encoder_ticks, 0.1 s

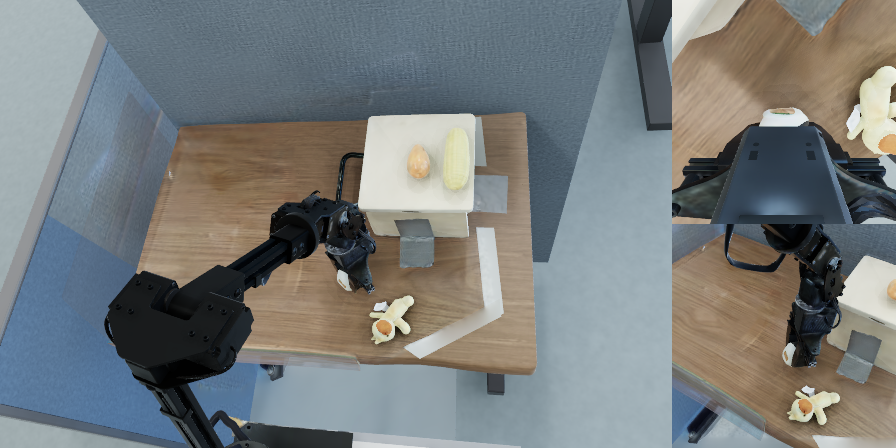R joints -12 18 25 3 50 28, 285 -69 41, -5 2 -100, -70 -71 2, 31. Camera 12 -251 767, 42 26 -87, 15 -97 -21
1907,2249,2327,2087,2616,2365,31

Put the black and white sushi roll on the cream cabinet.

1906,2174,2293,2079,2694,2370,20
